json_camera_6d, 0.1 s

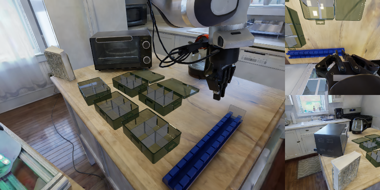R 257 -1 499, 14 87 47, 77 -39 50, 22. Camera 384, -4 -84 -54
{"arm": {"position": [0.257, -0.001, 0.499], "rotation": [-0.621, -0.291, 0.728, 0.772, -0.391, 0.502], "gripper": 0.022}}

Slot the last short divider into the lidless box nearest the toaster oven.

{"arm": {"position": [0.292, 0.009, 0.496], "rotation": [-0.641, -0.277, 0.716, 0.758, -0.375, 0.534], "gripper": 0.022}}
